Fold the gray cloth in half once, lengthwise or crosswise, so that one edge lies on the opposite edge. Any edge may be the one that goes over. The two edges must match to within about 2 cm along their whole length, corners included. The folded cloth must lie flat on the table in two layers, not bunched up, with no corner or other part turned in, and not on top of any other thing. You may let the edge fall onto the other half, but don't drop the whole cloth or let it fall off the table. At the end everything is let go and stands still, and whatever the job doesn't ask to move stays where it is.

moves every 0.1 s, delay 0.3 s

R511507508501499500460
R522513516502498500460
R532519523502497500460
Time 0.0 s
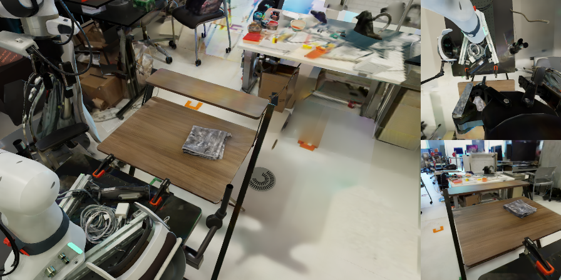C546 R386622415495597478416507553089e371538313

R531518520501497500466
R533519522501497500476
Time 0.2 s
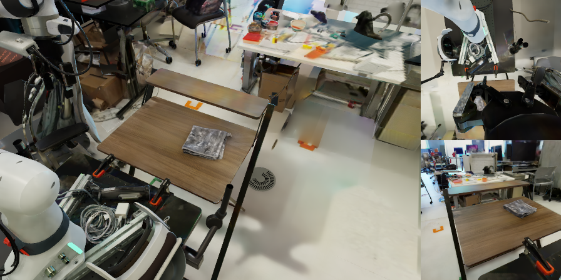C546 R387622417495598479415507553076e371538314

R535520525502497500485
R538520528503496500495
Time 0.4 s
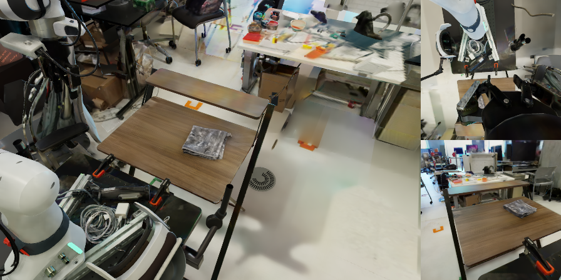C546 R392625420495598480415507552057e372537317

R531515523502496500500
R532515524502496500500
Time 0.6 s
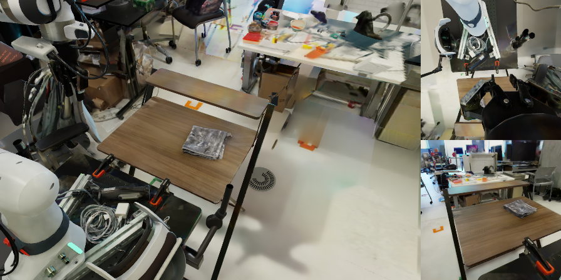C546 R396629422496598481415506552042e374536320

R533516526502496500500
R537518529502496499500
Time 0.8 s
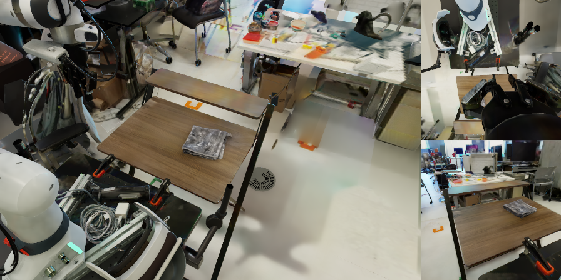C546 R401632425496598482414505551042e376535324

R532515524501496500500
R533517525501496500500
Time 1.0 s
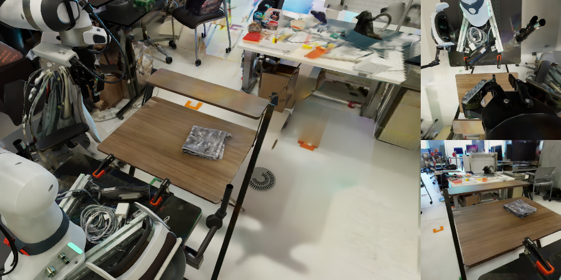C546 R404634428496599483413505550042e377534328

R534519527502496500500
R537521529503496499500
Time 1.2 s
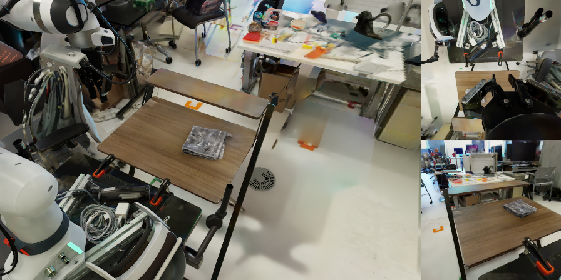C546 R409637431497599484413505549042e379534331

R531517524502496500500
R532519524501496500500
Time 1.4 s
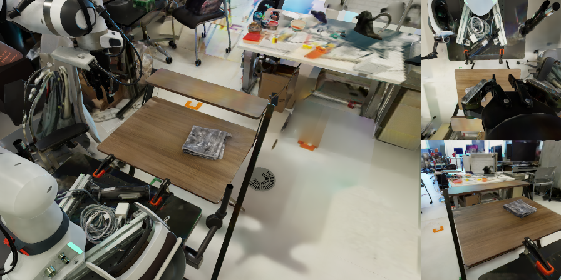C546 R413640434497599485412504548042e381533336

R534520526502496500500
R537523529502496499500
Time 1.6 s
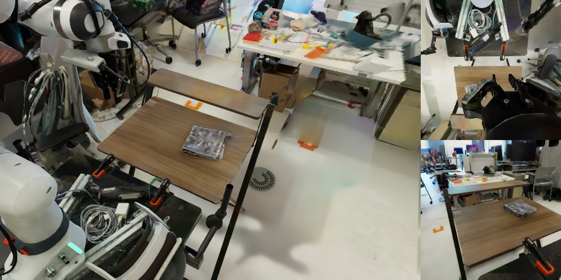C546 R417643438497599487412504547042e384533340

R531519524502496500500
R532521524502496500500
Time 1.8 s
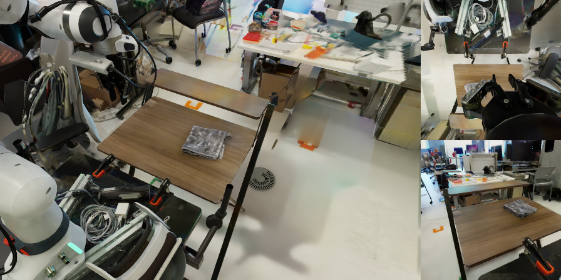C546 R421646440497599487411503546042e386533344

R533523525502496500500
R537525527502496499500
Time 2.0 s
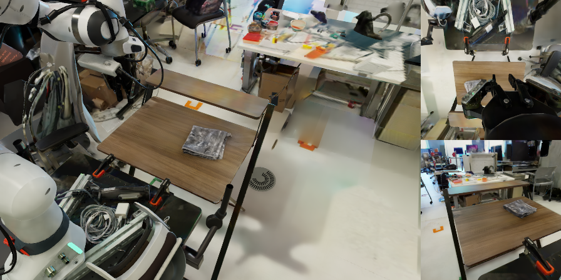C546 R425650443498599488411503545042e389534348

R531521523502496499500
R532523524502496499500
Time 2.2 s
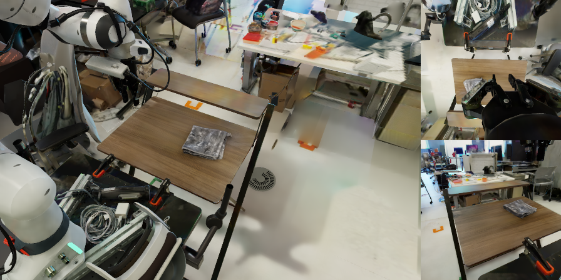C546 R429653446497599490410502544042e392535352

R533525525502496499500
R536528527502495499500
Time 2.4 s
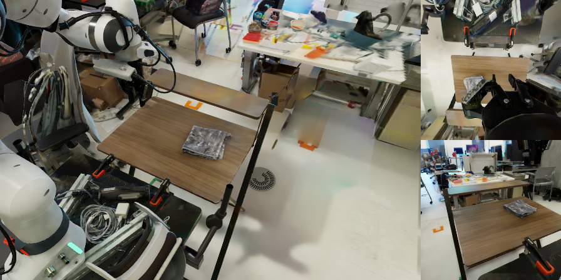C546 R433656449498600491410502543042e394536356

R530523522502496500500
R531526523502496500500
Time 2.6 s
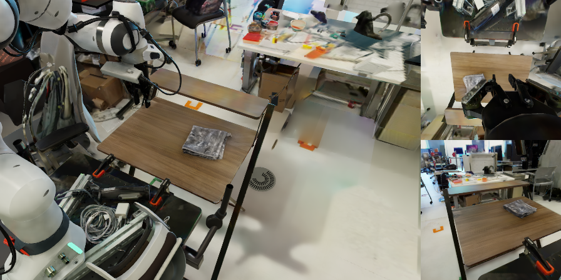C546 R437660452498600492409502542042e397537360

R532528524502496499500
R535531526502495499500
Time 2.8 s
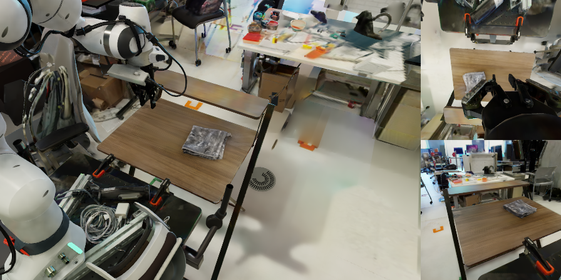C546 R441664455499600493409502541042e400539363

R529526522502496499500
R530528522502496499500
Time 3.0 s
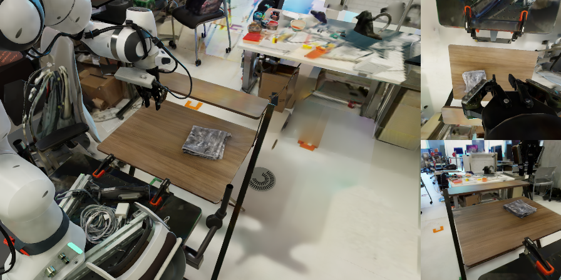C546 R444667457498600494408501540042e403541367

R531530522502496499500
R533533524502495499500
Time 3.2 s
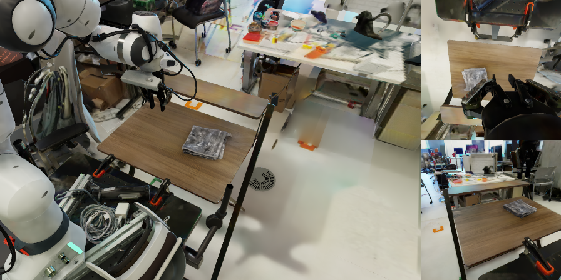C546 R448672460499600495408501538042e405543371

R528528520502496499500
R528531521502496499500
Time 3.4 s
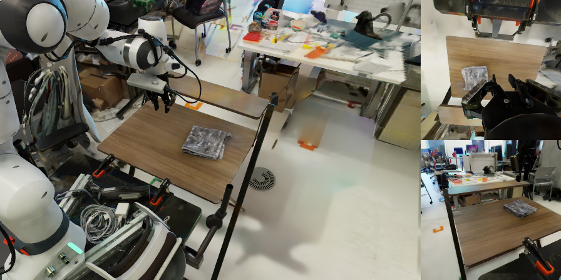C546 R451675462499600496407501537042e408546374

R529534521502496499500
R531537523503495499500
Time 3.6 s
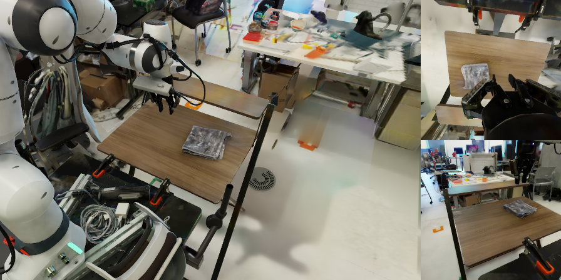C546 R455680465499600497407500536042e411549378

R527531519502496499500
R526534518502497499500
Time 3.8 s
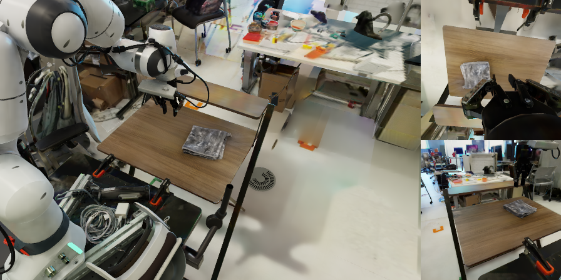C546 R457684467499600498406500535042e414552381

R526536519501497499500
R527538520
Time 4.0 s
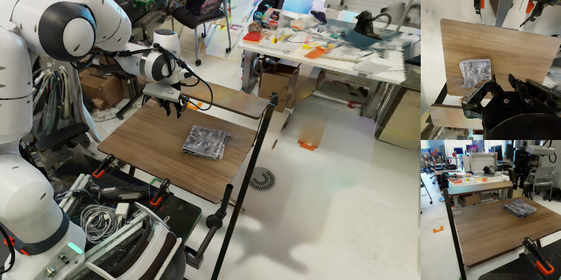C546 R461689470499600499406500534042e416555384

R524533517
R522532516
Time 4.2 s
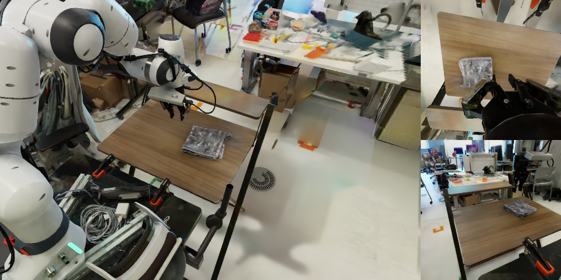C546 R463694471499600500406499534042e419559387

R520529514
R518525512
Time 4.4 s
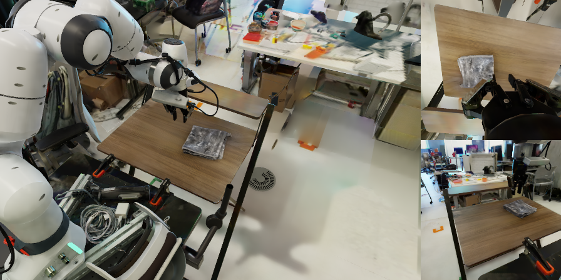C546 R466699473499600500406499533042e421563389

R516522511
R515518509
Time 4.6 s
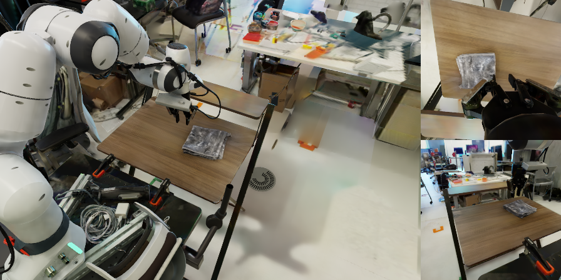C546 R467703475499600499406499533042e423567391

R514515508
R513513507
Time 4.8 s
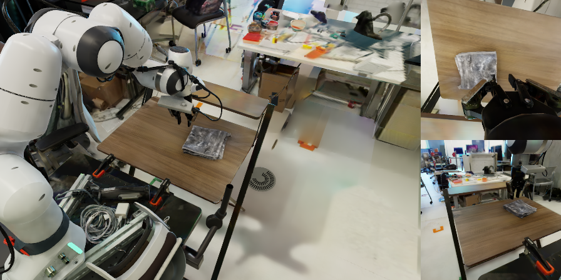C546 R469706476499600499406499533042e424570393

R512511506
R512511506
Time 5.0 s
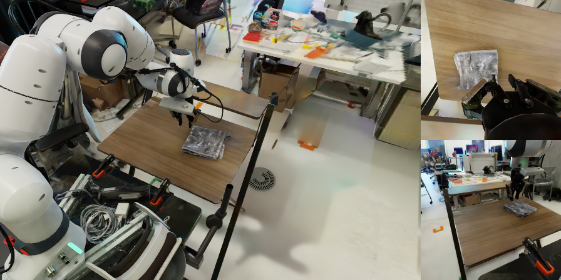C546 R470709477499600499406499533042e425572394

R511511505
R511510505
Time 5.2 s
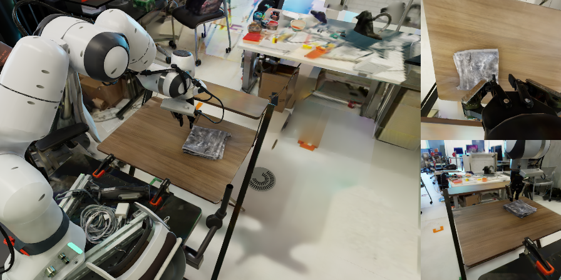C546 R470710477499600500406499533042e425573395

R510507504
R509505503
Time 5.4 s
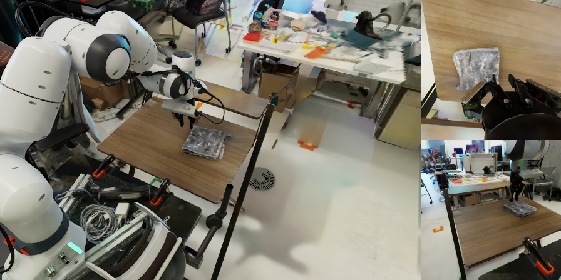C546 R471711478499600500406499533042e426574395

R508503502
R508502502
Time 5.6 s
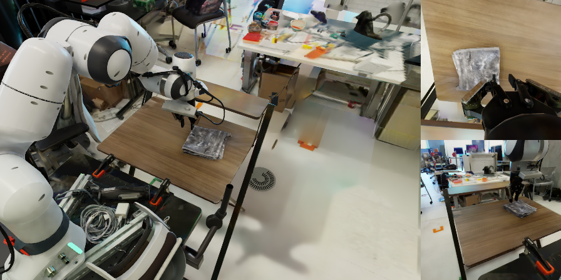C546 R471712478499600500406499533042e426575396

R507502502
R506502501
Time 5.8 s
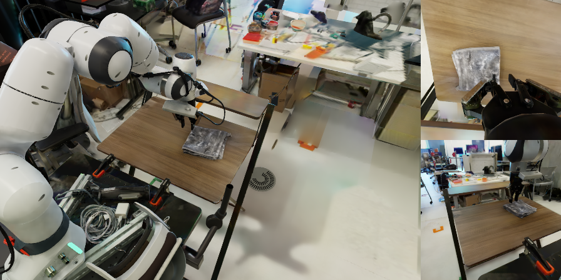C546 R471713478499600500406499533042e426576396

R504502501
R502502500
